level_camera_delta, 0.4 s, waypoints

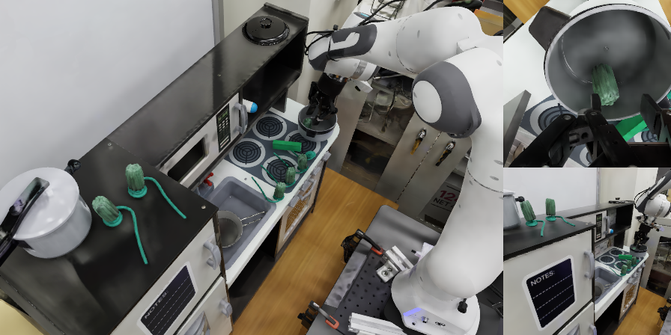R 195 886 842, -28 95 -10, 30 -1 -95, 44. Camera 964, 0 81 59, 100 0 0

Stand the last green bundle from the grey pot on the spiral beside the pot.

R496527507502500499499
